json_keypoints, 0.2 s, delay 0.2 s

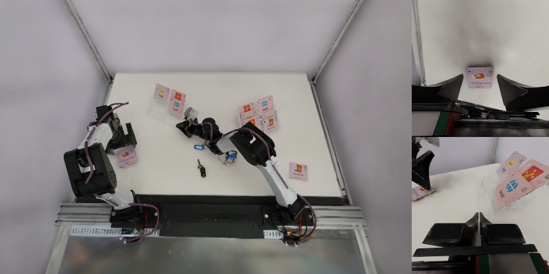R 407 161 39, 45 89 -5, 89 -45 2, 0. L 279 402 40, 28 12 -95, 40 -92 0, 90. Camera -179 11 941, 50 2 -87, 2 -100 -1
{"right": {"points": [352.5, 54.0, 45.2, 398.1, 165.2, 38.9, 416.0, 156.1, 39.2]}, "left": {"points": [244.9, 386.7, 154.5, 300.5, 351.0, 40.2, 256.5, 452.1, 40.5]}}

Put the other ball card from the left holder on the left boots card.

{"right": {"points": [347.8, 55.4, 34.4, 392.2, 166.7, 22.6, 410.1, 157.8, 22.6]}, "left": {"points": [257.4, 359.4, 205.9, 324.9, 316.3, 100.9, 293.7, 422.3, 95.5]}}
